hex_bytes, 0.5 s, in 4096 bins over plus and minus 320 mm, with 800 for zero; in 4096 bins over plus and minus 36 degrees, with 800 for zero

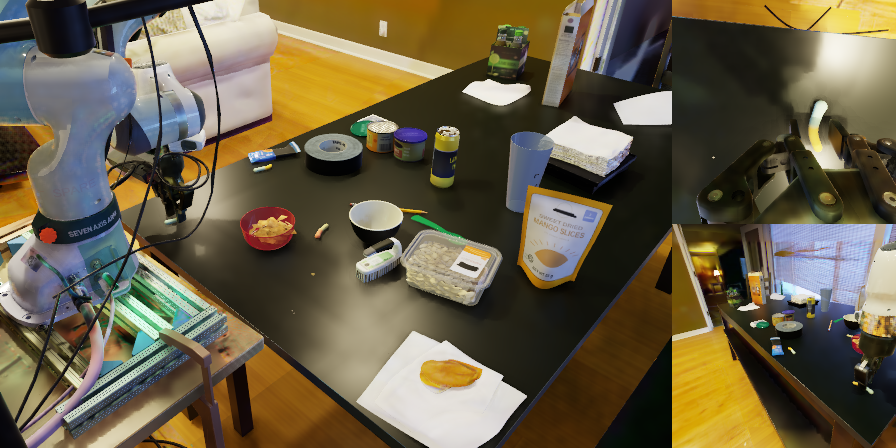R -361 694 1051, -1 100 -1, -77 0 64, 34. Camera 716, 0 57 82, 100 0 0

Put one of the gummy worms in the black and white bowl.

8027FF8228008008009C9
